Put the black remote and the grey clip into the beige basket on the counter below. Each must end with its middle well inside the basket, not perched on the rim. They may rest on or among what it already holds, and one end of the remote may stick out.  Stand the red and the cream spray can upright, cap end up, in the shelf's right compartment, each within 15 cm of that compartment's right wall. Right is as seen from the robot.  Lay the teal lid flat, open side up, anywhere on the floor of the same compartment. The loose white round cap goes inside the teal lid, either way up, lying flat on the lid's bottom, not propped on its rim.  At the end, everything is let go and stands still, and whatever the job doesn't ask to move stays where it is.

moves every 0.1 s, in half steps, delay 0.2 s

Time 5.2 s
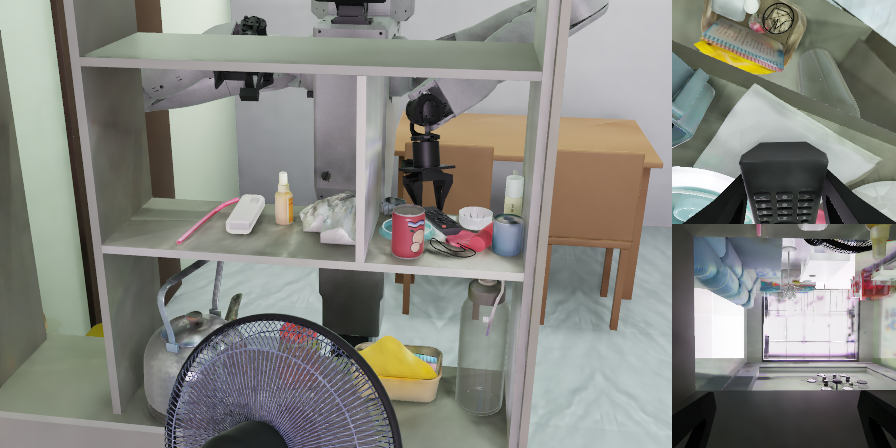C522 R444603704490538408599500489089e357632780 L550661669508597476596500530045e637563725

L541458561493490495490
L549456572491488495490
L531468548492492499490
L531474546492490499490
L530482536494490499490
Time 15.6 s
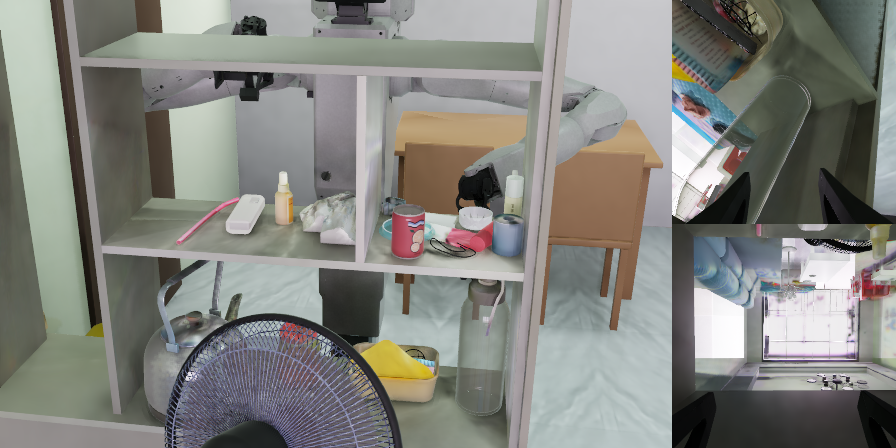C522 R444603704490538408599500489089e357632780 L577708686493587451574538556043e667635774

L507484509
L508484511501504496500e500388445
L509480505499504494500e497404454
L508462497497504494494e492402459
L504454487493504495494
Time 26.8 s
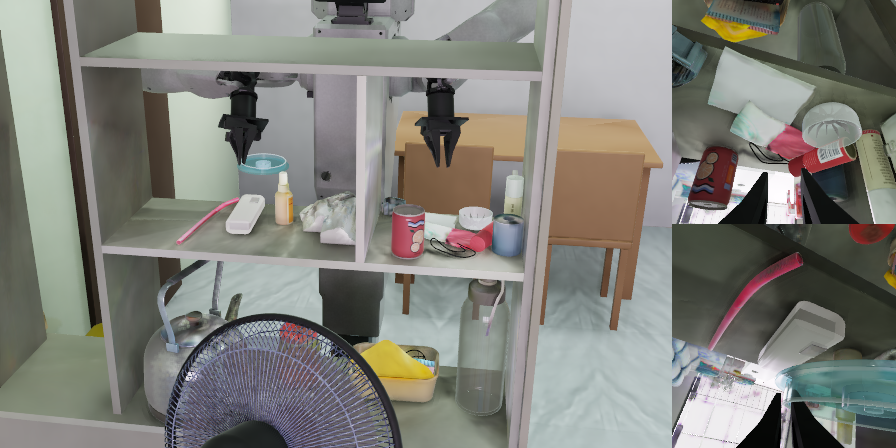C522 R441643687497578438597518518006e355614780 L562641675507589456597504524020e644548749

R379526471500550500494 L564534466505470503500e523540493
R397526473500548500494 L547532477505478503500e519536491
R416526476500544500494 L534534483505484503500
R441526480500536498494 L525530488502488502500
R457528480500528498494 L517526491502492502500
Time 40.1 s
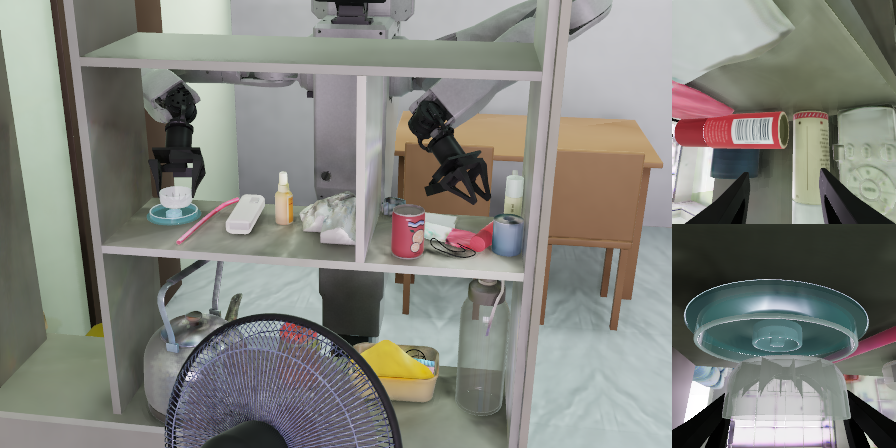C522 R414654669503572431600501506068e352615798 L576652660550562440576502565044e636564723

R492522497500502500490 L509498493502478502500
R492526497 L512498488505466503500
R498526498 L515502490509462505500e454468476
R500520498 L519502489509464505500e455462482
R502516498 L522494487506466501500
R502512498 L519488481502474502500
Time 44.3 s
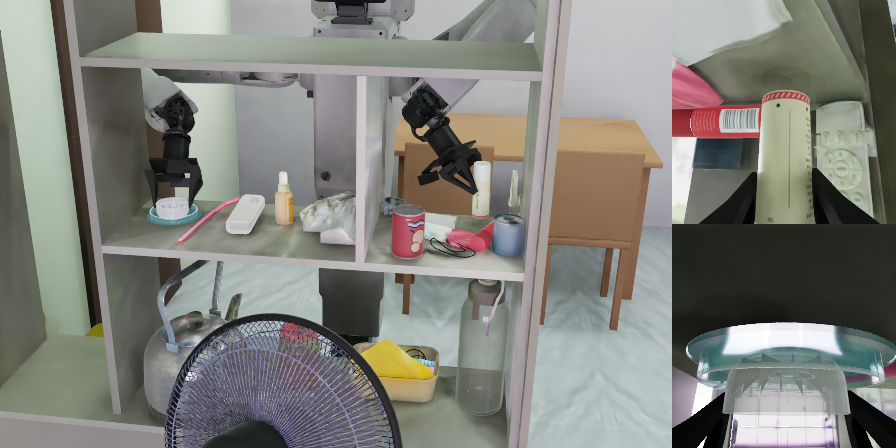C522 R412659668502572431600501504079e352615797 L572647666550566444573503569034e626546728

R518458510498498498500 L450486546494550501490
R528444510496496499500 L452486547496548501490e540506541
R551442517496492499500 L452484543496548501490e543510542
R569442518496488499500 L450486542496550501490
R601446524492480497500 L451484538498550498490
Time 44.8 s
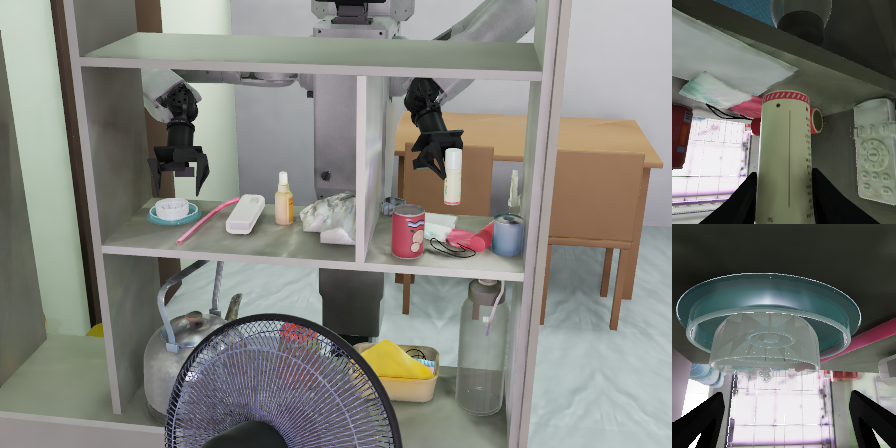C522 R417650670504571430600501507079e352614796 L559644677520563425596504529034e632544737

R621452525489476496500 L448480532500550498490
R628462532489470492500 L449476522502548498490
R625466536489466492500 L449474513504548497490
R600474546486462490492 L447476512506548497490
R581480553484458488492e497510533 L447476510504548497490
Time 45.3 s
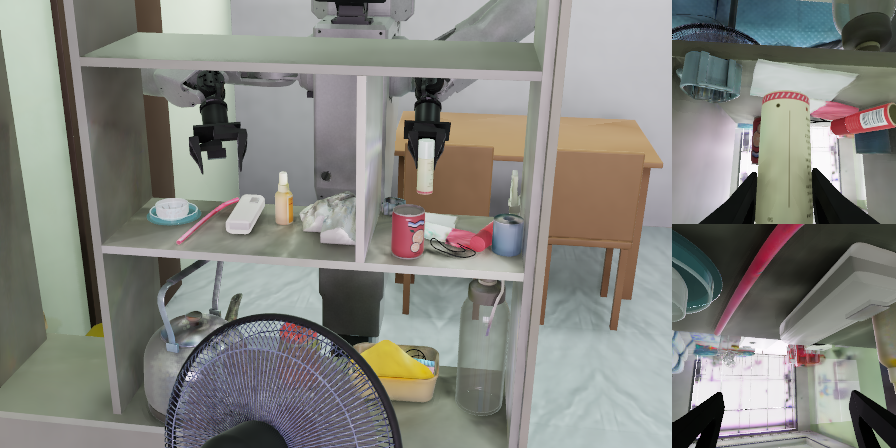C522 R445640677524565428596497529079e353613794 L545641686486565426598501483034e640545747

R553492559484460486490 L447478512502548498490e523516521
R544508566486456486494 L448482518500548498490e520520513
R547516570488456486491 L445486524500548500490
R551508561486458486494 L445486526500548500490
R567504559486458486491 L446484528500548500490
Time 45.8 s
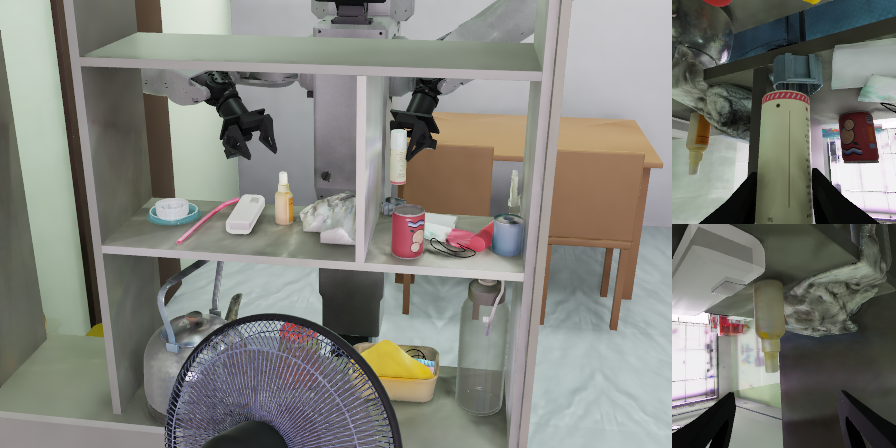C522 R462636691559549435576494565061e352614800 L531638691457568441581500441034e644547752

R577502559486456486494 L446486530500548500490
R577500555488458488500 L444488534500548500490
R572498550488462488500 L445490536500548500490
R565498541490468489500 L445492536502548500490
R556500534493474491500 L447490536502548498490
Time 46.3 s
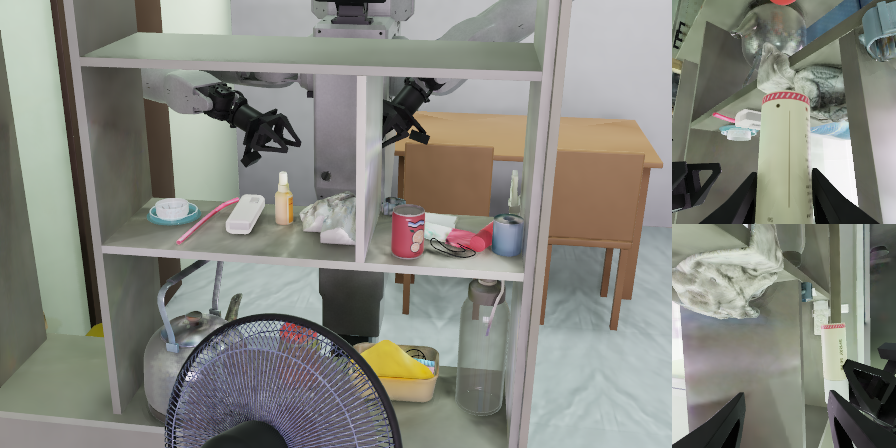C522 R479636705584533457546497589052e352616800 L516633700435568466546499411034e643547750

R550500525495480493500 L454494531502540498490
R545502518495484495500 L460494528500534498490e473492466
R538504511497488496500 L467496523502528500490e478496471
R531504508500492498500 L474496518502522500490
R519504503 L487500506502510500490
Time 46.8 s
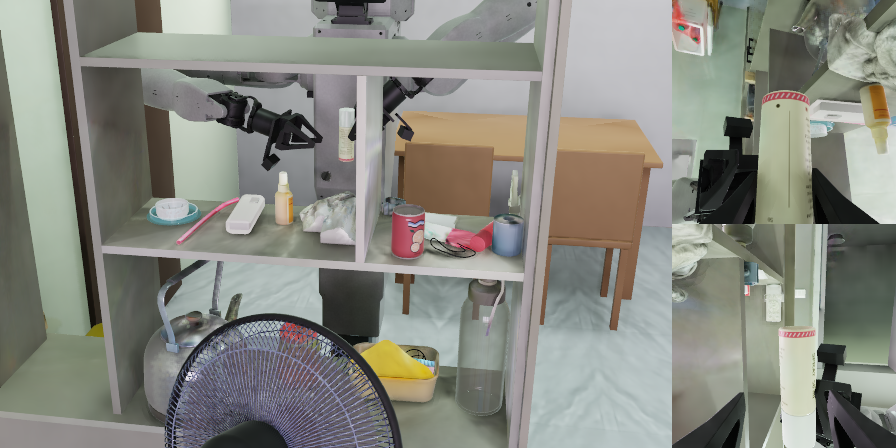C522 R491635711592526471530500595052e353618792 L504631709428569492511499401034e637545743

R508504501e503514493 L494498501
Re502512500
R500506502
R500508502
hold
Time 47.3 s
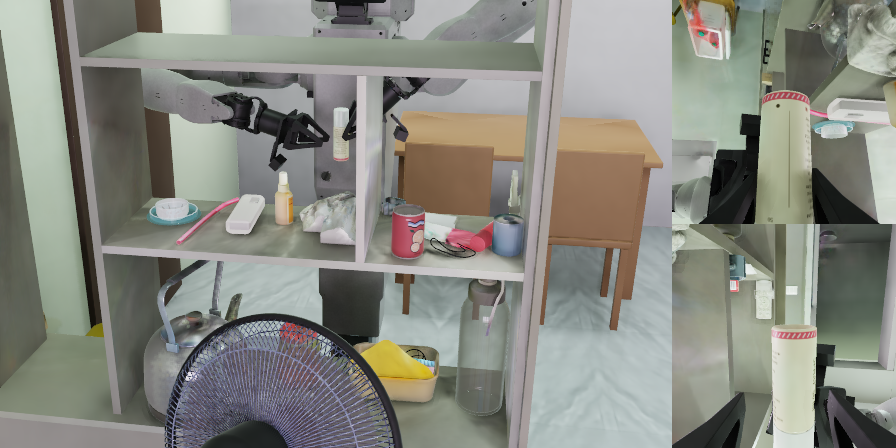C522 R493636711593525473528500596052e354620788 L503632710428569496507500400034e635544740

hold
hold
R518508497498498500500
R536520497498496500500
R546518497498494498500
R544514500500494498500
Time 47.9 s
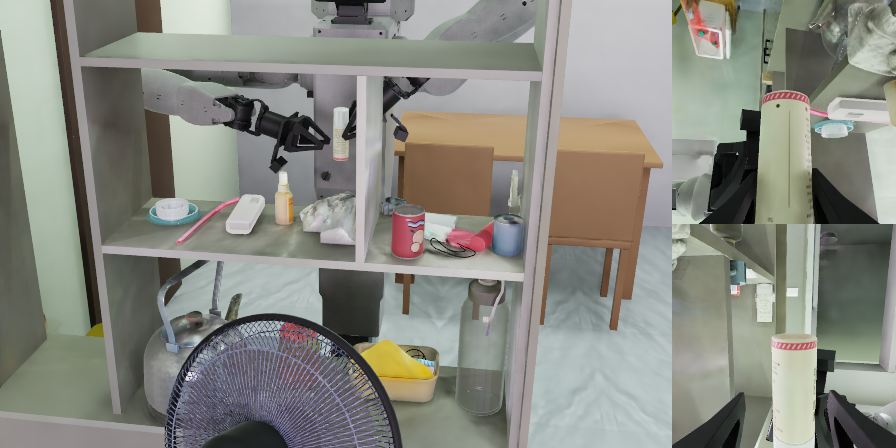C522 R496637710593526473528501596052e354621786 L503631710428569496506500400034e635544740

R532508497
R526506496
R514506498502500500470
R506502499502500500470
R500502500500500500484
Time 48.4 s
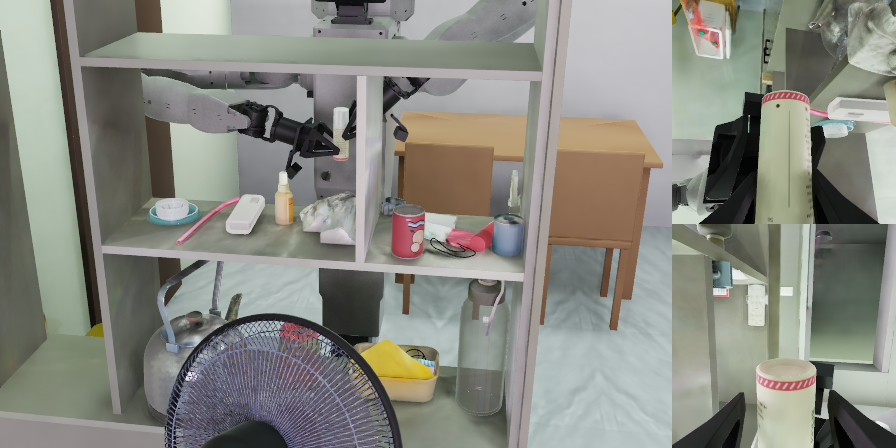C522 R503639710594525475525502597038e357624777 L503631710428569496506500400034e635544740

R500502500500500500489
R500502500502500500489
R498502500502500500489
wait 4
L500498500500500500514
L500498500500500500513
L500500500500500500509
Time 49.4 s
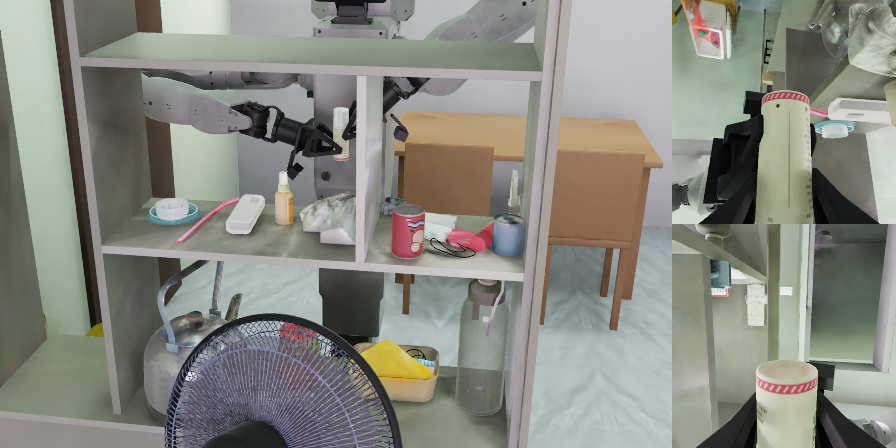C522 R503639710594525475525501597033e357625776 L503631710428569496506501400036e635544740

R502496502
R502496502
R502496502
L514490502
L531478504500498498500
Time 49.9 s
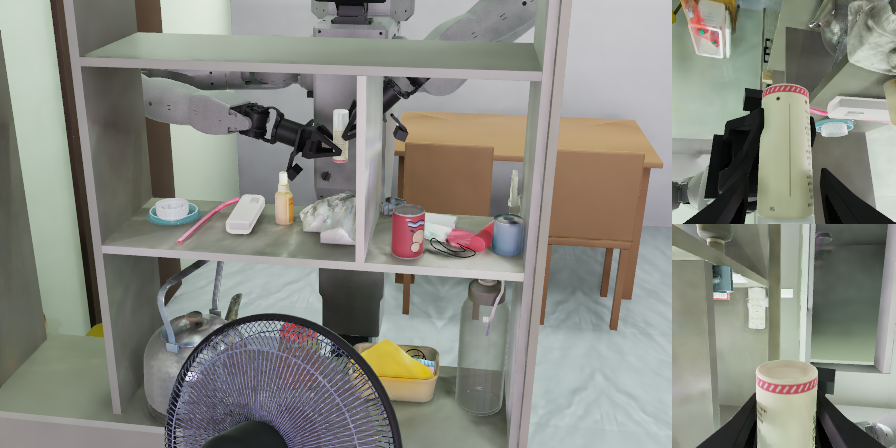C522 R503640709593526475526501597033e357625776 L503631710428569496506500400045e637545742

L547470503501490494500
L553472506504486489500
R478496503498502500490 L552488507508480485500
R456492506498504500490 L549502501510474482500
R425498501500516500490 L545518489509466478500
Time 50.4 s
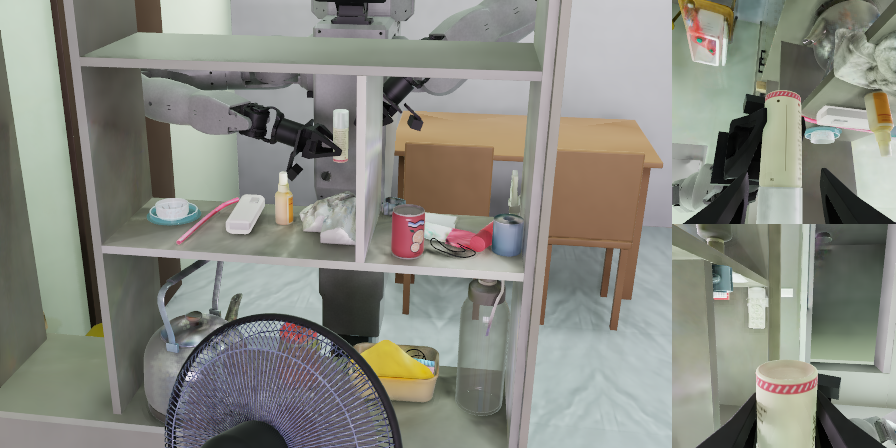C522 R503640710594525475526501597033e356624780 L514626710434575492517504402045e642544751

R408500491500528502490 L544528481510460474500
R398512483500540502490 L545528459508456475500
R393522475500550500490 L546524439506456475500
R401534472500554500490 L552520414503454479505
R411542473502552500490 L557516395499452482505e453466481
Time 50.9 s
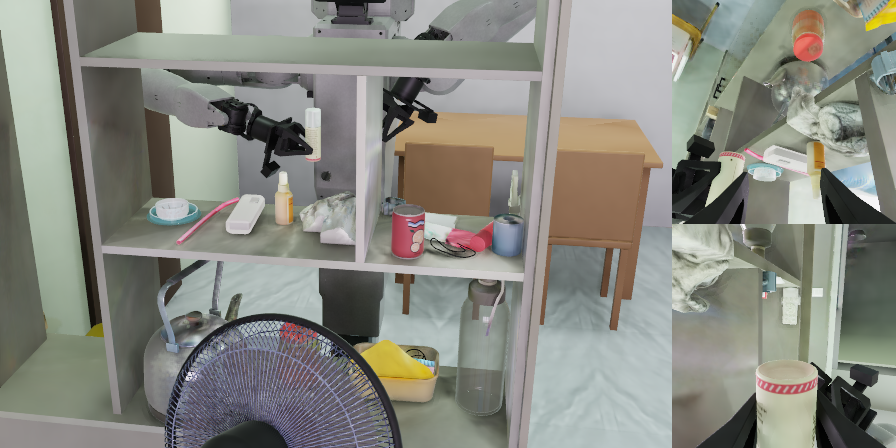C522 R482640706585524453549502587033e353619799 L525632703456587479552506415045e637537757

R429544472502548500490 L565518389498452486500e466482475
R439546471500548500490 L569520391499456492500
R436544475500546500490 L577522394497458492500
R428538478500546500490 L580522397495460491500
R404522480500546502490 L585528405492464489500
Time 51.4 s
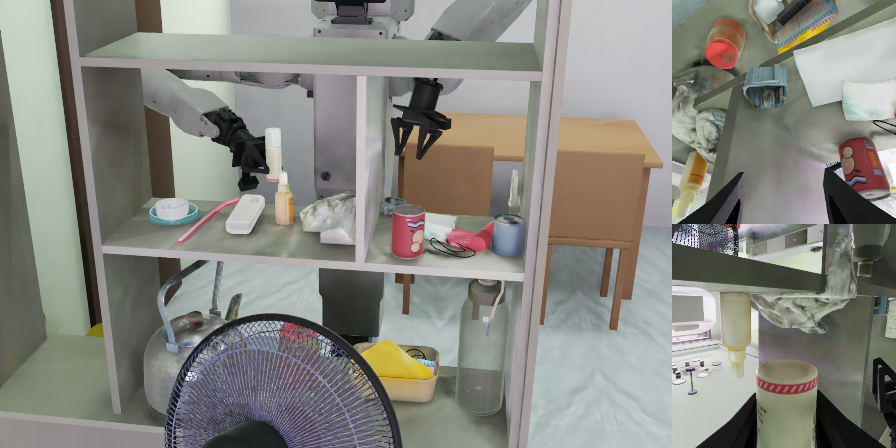C522 R462651698554524419583500555033e353617814 L542635675478590462583497444049e628530752

R388512484500544500490 L590534408490468489500e496518462
R373500488500540500490 L588542422488472488500e504524459
R369494491500536502490 L583548431488476486500
R374494492500534502490 L567550448490482487500
R386490493498530502490e509462545 L551546460492488489500
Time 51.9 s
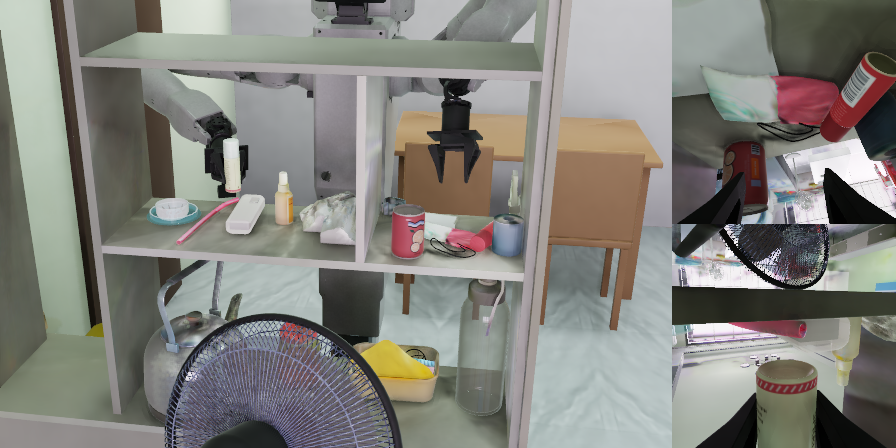C522 R435654694521525405598500522033e354613822 L564643652500586449594483470049e625532745

R408492493498522502490e507468531 L536538470493494491500
R417506496502518502490e506474525 L531534475495496493500
R432520502504516501490 L522528483497496494500
R449512499500512502490 L518524485
R467506497500508500490 L509514491
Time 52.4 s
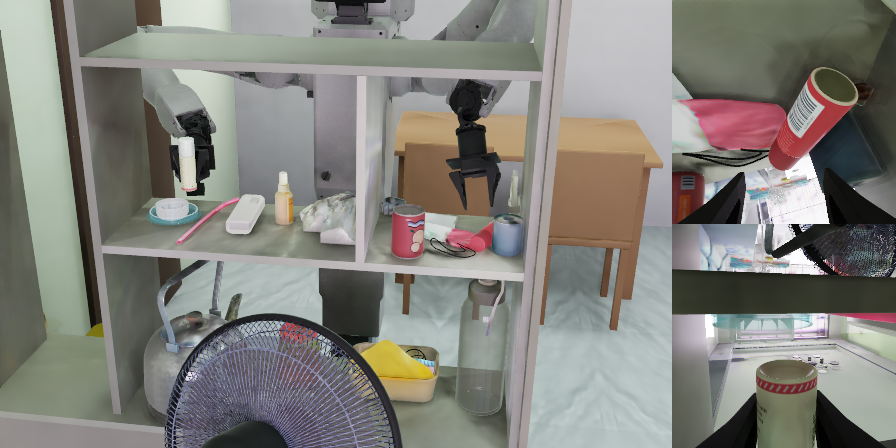C522 R413654692502525403600500503033e355608831 L573652645509583445594475478049e624536738

R473508496 L506506497
R484506498 L504504499
R490502499
hold
hold
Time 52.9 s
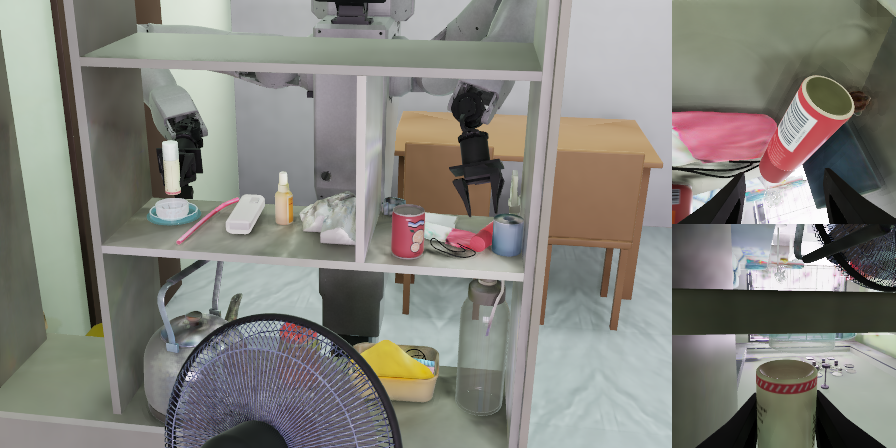C522 R408654691499524403600500499033e356607833 L574653644510583445594475479049e624537735

hold
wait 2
R490508499500504500490 L504518487498498498500
R482516499 L510536474497496496500
R481522497500504500490 L513542476
R485520496 L507538481500500498500
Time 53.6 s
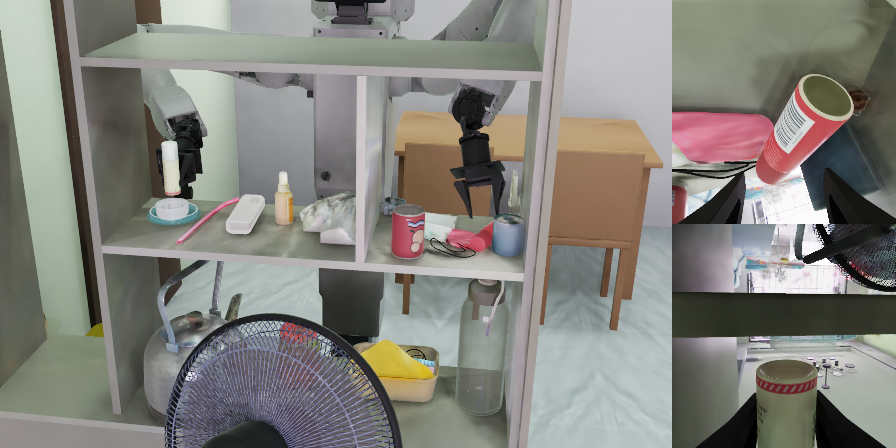C522 R406655691498524403600500498033e356607833 L576656641511582443594473480049e623538733

R495516495 L504526483
R501514494 L500520488
R501508496 L491510495
R502502498 L486504504
L489502506502500500472
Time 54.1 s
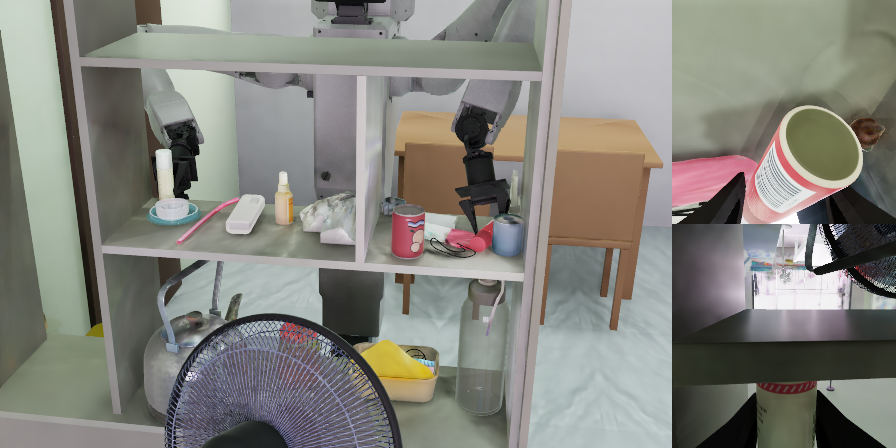C522 R404660691497525403600500497033e355608832 L577662637513581443594472481049e622542728

L495502505502500500472
L497502505500498500484
L498502502500498500485
L499502504502500500485
L499502504502500500485
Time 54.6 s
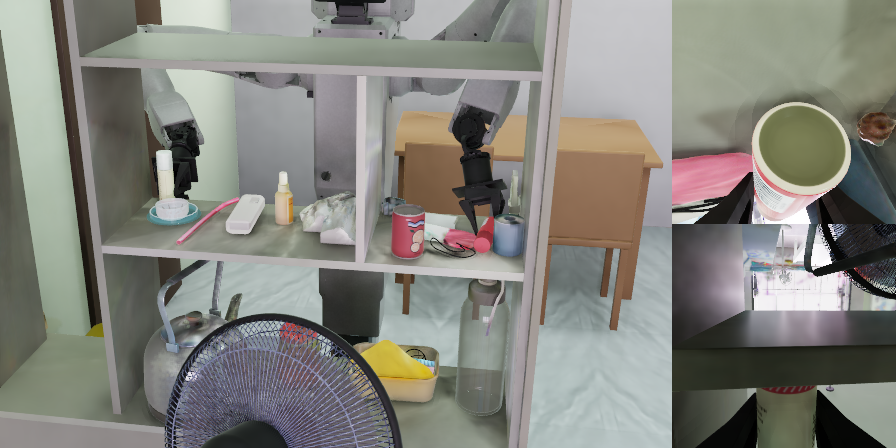C522 R404659691497524403600500497033e355608832 L576662637513581442594472481037e621542727

hold
hold
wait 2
R500500500500502500514 L489490510
R500500500500502500513 L482480517500502502490
R506496513500500500510 L466472531499508504490
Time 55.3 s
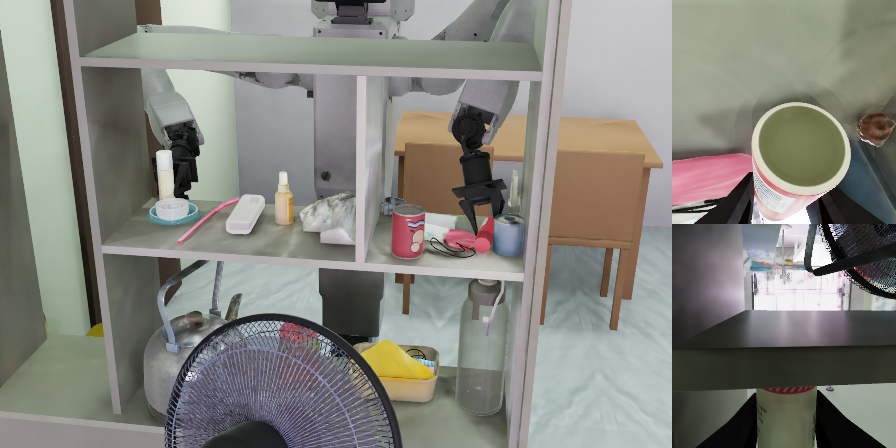C522 R404659690496524403600500496036e355607832 L576662638514581443594471482037e621541728

R508496527 L459466538497510507490
R519494544500498500500 L445460551494516511490
R524496553500496500500 L434458560492522513490
R547496558498494498500 L427462579491530520490
R563496559497492496500 L422462588489534524490e564512561
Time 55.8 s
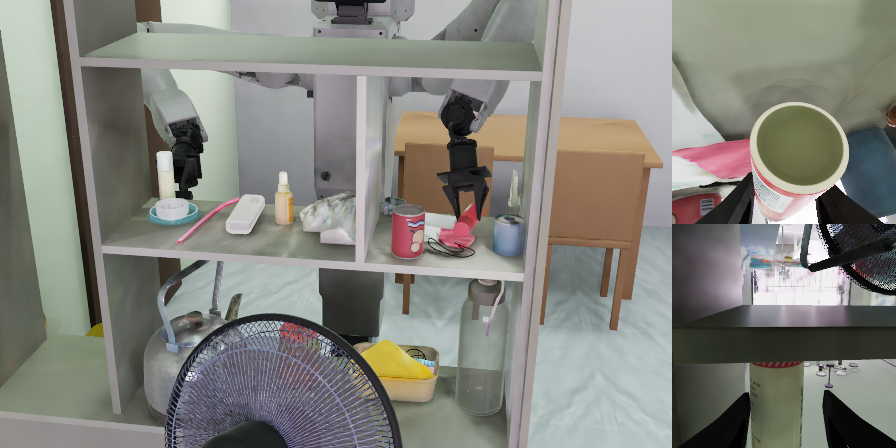C522 R408658697498523403600500498046e356605835 L564657651502581442593477471037e625539735

R592502561497486494500 L435464594490538526490
R606502559493484495500e495486482 L447466595490540528490
R617506554493482495500e488500461 L464462588488538528490
R635510553493478493500e481520442 L471456581486540530490
R655512554493470491500e480544430 L473454577487542532490e580554602
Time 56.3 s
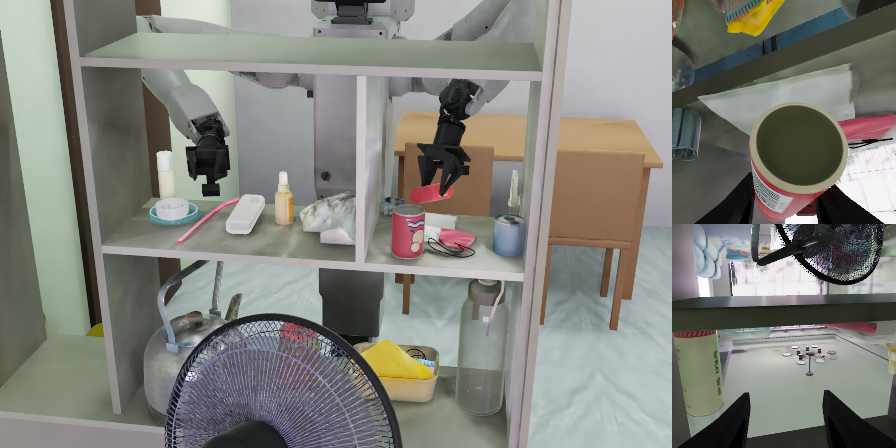C522 R426656709508517402600499508046e357604836 L549651675465575443581494442037e640543751

R661508547490466489500e480564422 L469450577487546534490e571554601
R627504528492466489500 L445444581485550539490e562558576
R597500514492466489500 L421444584486554542490e553566545
R556490496491466491500 L400446573488550542490e546580495
R530486481491464493500 L396454552491540536490
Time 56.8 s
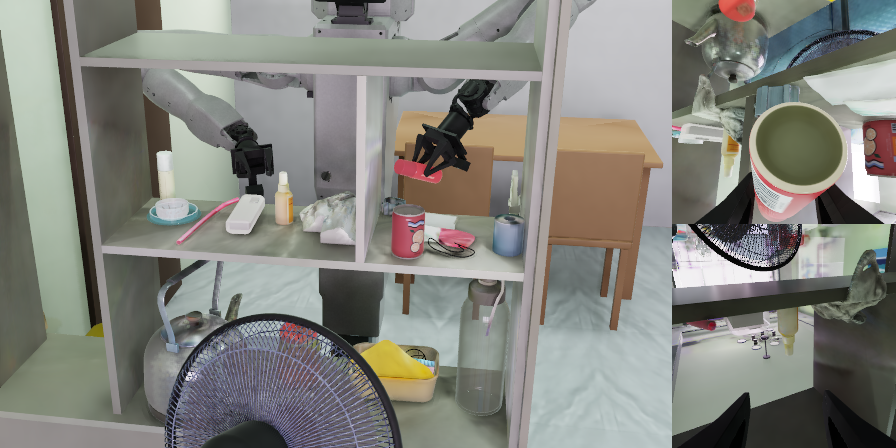C522 R459656718536506407593494536046e354612824 L540642692430557457556507417037e653554765

R506480469491466495500 L401470545495536533490
R495472464489466496500 L400474547493540533490e507582410
R516466471489464494505 L400470547489544538490e489562399
R537464478489462494505 L392462552486552542490e468542379
R574462493489456492500 L395462556484554543490e457530375
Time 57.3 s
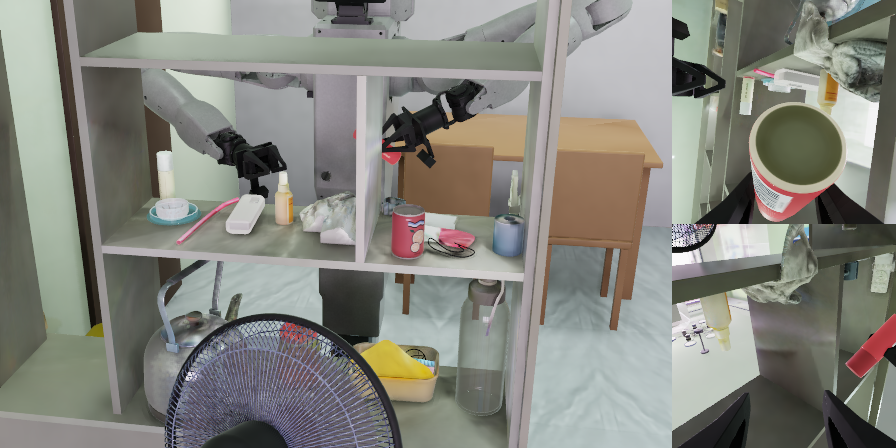C522 R465651713567496426574493567048e353616818 L520634703410536476530512405037e658568757

R595460500486454490500 L396460560484556545490e446522368
R595464502488456490500 L403464557484556543490e443518373
R587466501490458489500 L411466556484554541490e442514377
R572470497493468491500 L428474547487544534490e451514398
R562476497493476493500 L445482538490534526490e460514419
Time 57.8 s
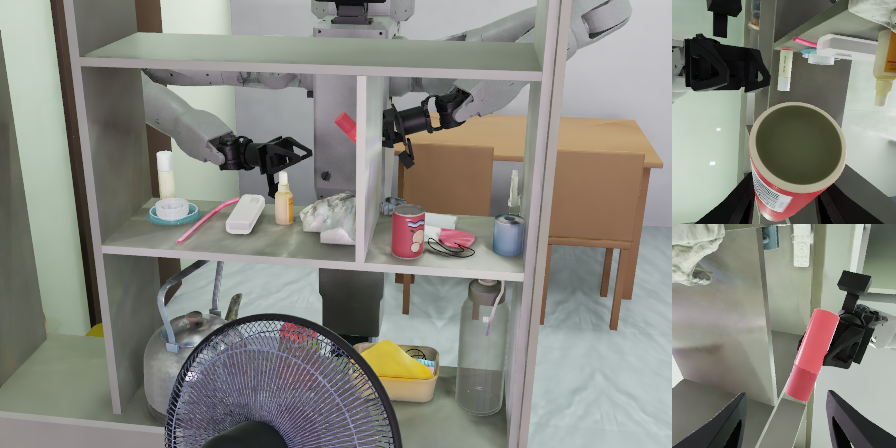C522 R486643714590484459541496591050e354627803 L509629707403521492510509401037e654570744

R552480496495482497500 L462490528493524519490e471512442
R544484494497486496500 L478498517497514510490e483510464
R533486493498490498500e515534463 L493506505
R529490494498494498500e514530472
R516500500 L499494496
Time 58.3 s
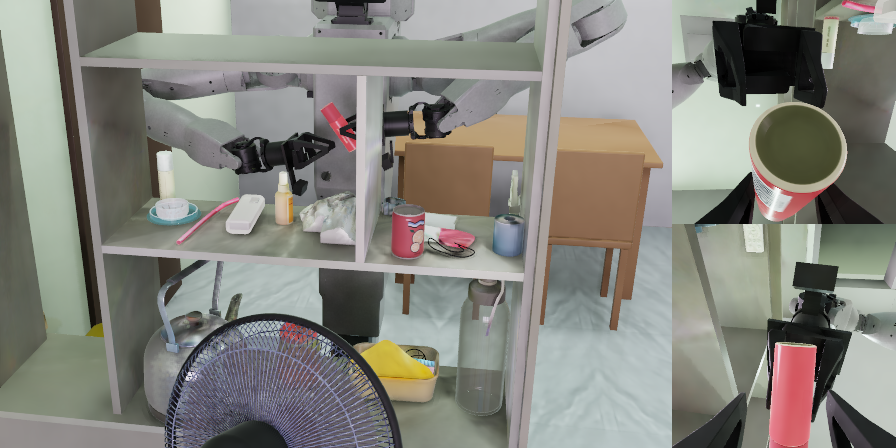C522 R498637713594479474527500596050e357636789 L501629713401511507494507400037e649572734

R507508503 L501494496
L501494496
L500496498
hold
hold
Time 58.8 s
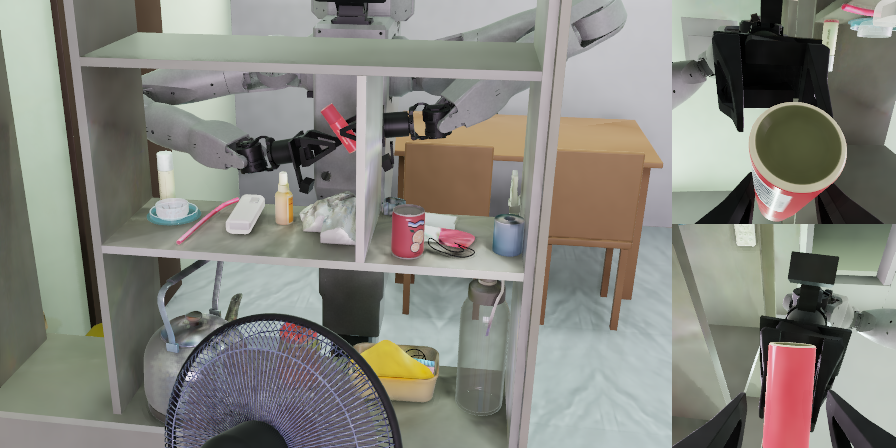C522 R500637713594478476525500597050e358639785 L502628713401511507494506400037e649572734

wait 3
R516504500506496499500
R530508500512492496500
R538500496508492497500
R540494498502494498500
R532490495
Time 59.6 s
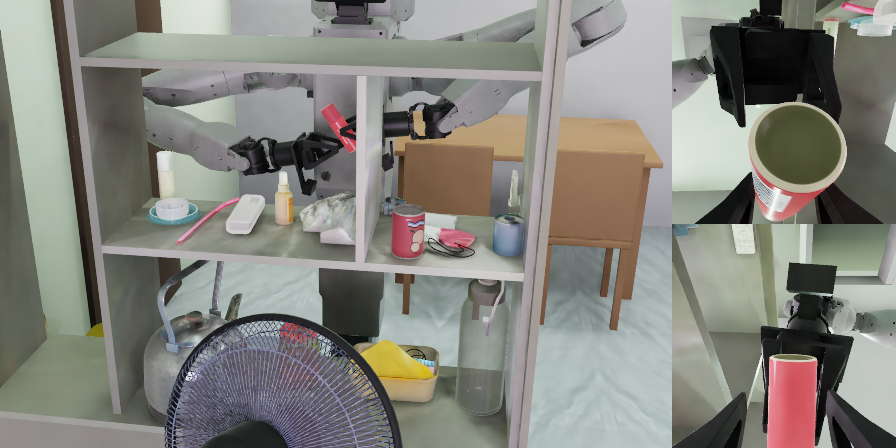C522 R504639713595479477522495597050e360641782 L501628713401511507494506400037e649572734

R525490492
R516492496500500500472
R508494499500500500472
R502496500498500498486
R502496498498500500489
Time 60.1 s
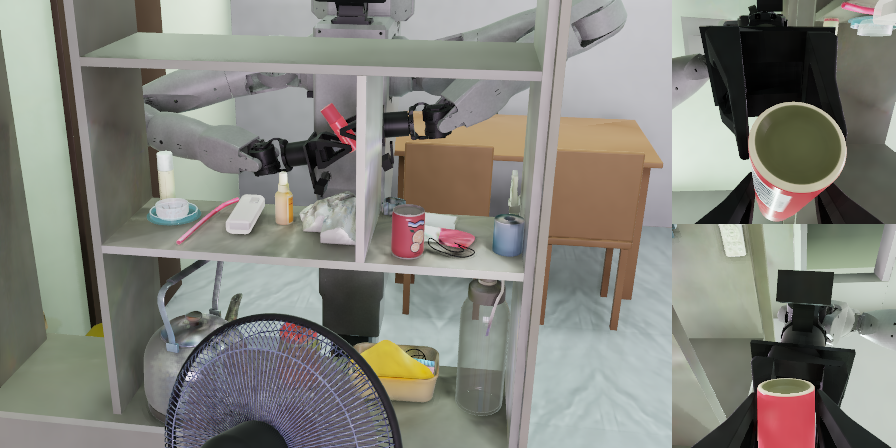C522 R509638712595478478521494598034e362645777 L501628713401511507494506400036e649572734

R502498500500500500489
R502496500500500498489
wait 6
L500500500500500500514
L500500500500500500510
L500500500500500500507
hold
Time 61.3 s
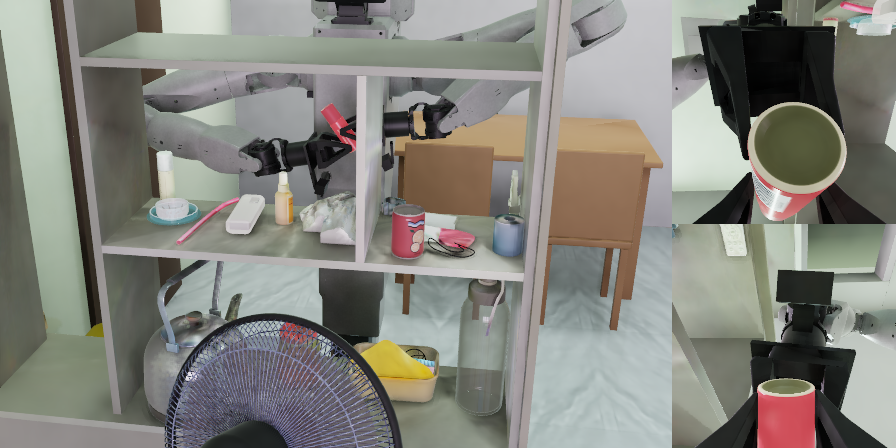C522 R509637712595478478521494597034e362645777 L502628712401511507494505400046e649572735

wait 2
L520496497
L538492494502498500500
L545478489508488499500
L543466490510482497500
R478504503500502502490 L531454489517474493500
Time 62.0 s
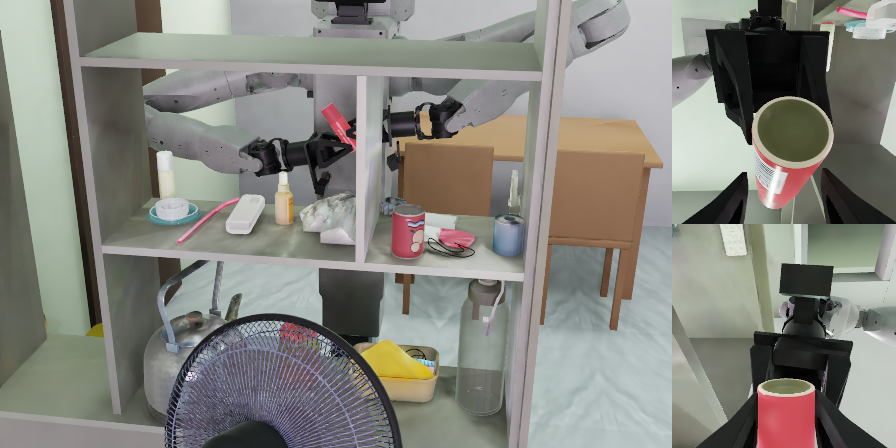C522 R509637712595478478521494598034e362644778 L507628711401512504497508400046e654575741

R456510506501504504490 L524450484525466490500e542530581
R432514504505514507490 L515450482533456489500e530514568
R447510500507514507490 L508462489525466490500e521508549
R445510500509516509490 L504466489529462490500e511492537
R464506501507510505490 L501476496519476493500
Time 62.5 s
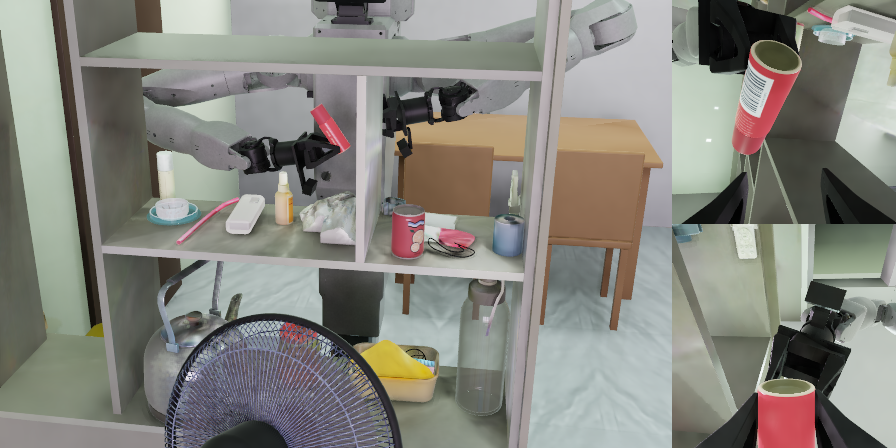C522 R499639712594483472528493596034e358638786 L512621707403519485519522404046e661578753

R443510496510522513490 L497490496517478493500
R421512485515536518490 L497506482525466492500
R405512484517544522490 L499524478529462492494
R396514477518546524490e487416601 L499540482529464494494
R393516473518548524490e493422592 L509562476531462493493
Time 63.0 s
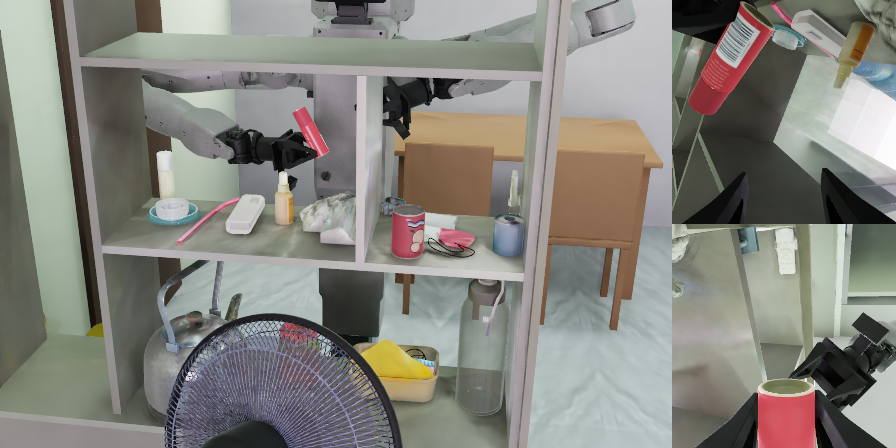C522 R486641710587495451548488587034e354627801 L512617702412529461548539421043e659573754

R386510468514552524490e498428585 L517574475531462493500
R380508465511552523490e503434578 L531584479532462495494
R378526469515550522490 L543588479530460496500
R381538473517544520490 L564590481530460498493
R383526471513540518490 L576592483532460497495e530558512
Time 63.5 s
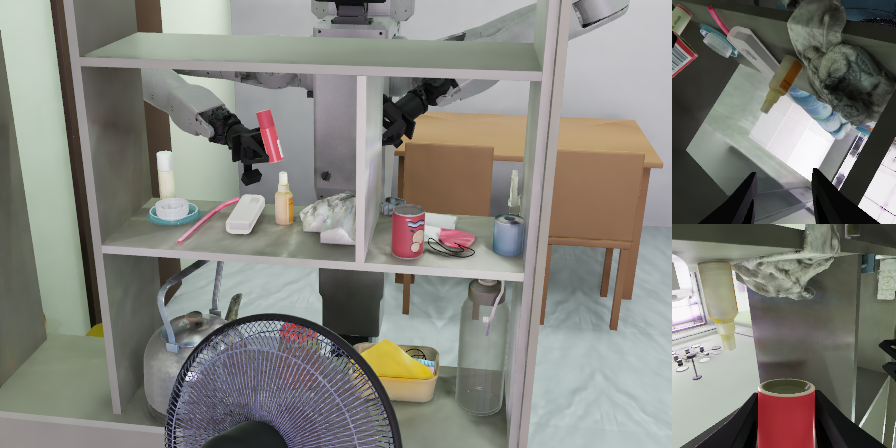C522 R458645701558518420582492557034e353612819 L518635695432545442573553457032e655569748

R391520472512536514490 L589582485532458499494
R395518471512532512490 L589566485529460502500
R418516478510524511490 L586552483529458502494
R435518481507518509490 L571530477525460502495
R453520485505512505490 L547512475527462504500
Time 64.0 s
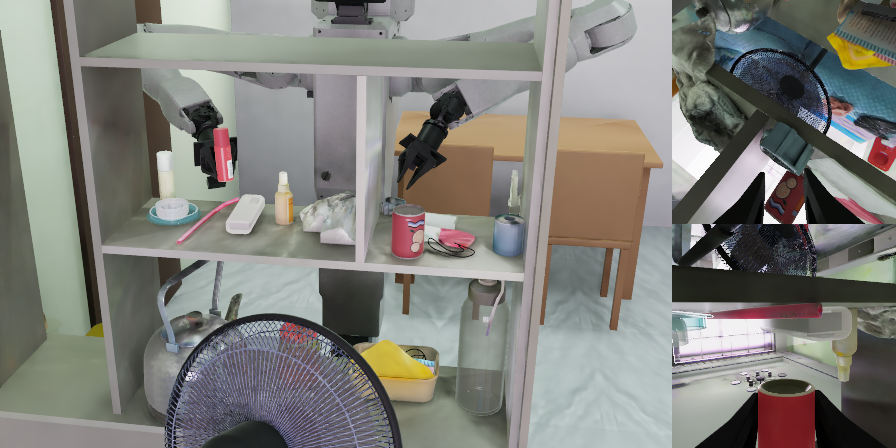C522 R433652695529534410595498530034e354605827 L541657693456566438582557503022e661580751

R462522487505510503490 L525502478527462504500
R475522492504508501490 L497492478525466506500
R481522495502506502490 L486500488529468504500
R492518497 L476496487525472504500e455452430
R498508498 L472494486521476503500e452454432
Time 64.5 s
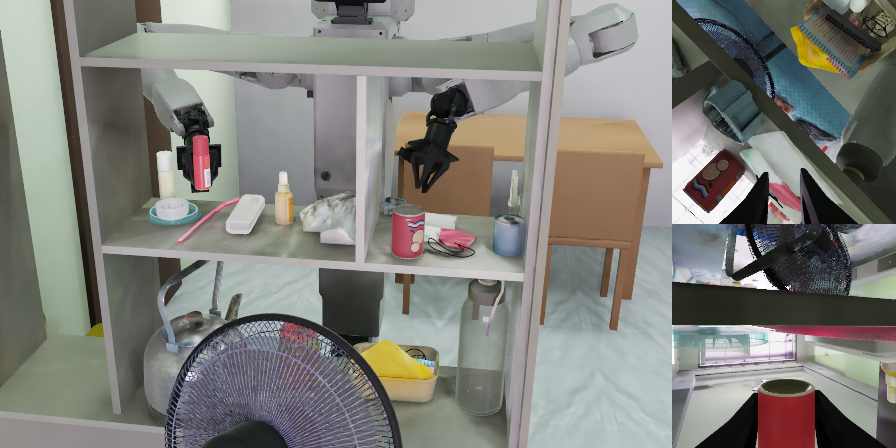C522 R424656692521537409598500522034e354605827 L546656687471576442573557539020e660582749

L475502492518482501500e459464443
L481508493512488500500
L485508496508492501500
L485504494506492501500
L491502495504496501500
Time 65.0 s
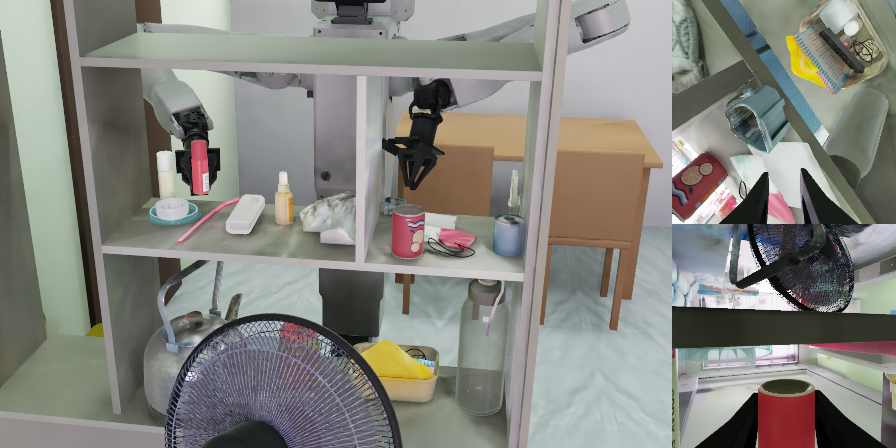C522 R424657691520537409598500522034e354605827 L539654685478583448565552556020e652573738

L497504496
hold
hold
hold
hold
